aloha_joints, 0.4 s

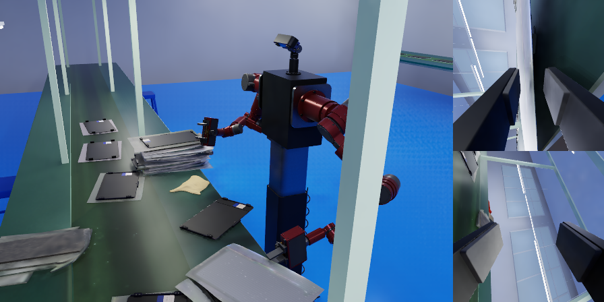R joints 97 -63 42 105 43 20 69, 395 -227 322, 71 64 30, -22 -20 95, 59. L joints -55 -47 129 -84 107 61 -66, 348 528 34, 97 11 -22, -21 -11 -97, 26. Camera 948 1675 935, -32 -88 -34, -94 34 0
[-0.968, -0.828, 2.245, -1.471, 1.860, 1.058, -1.145, 0.33, 1.690, -1.094, 0.727, 1.830, 0.753, 0.352, 1.198, 0.76]

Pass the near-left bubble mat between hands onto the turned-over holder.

[-0.991, -0.821, 2.244, -1.461, 1.857, 1.036, -1.155, 0.38, 1.690, -1.094, 0.727, 1.830, 0.753, 0.353, 1.198, 0.77]
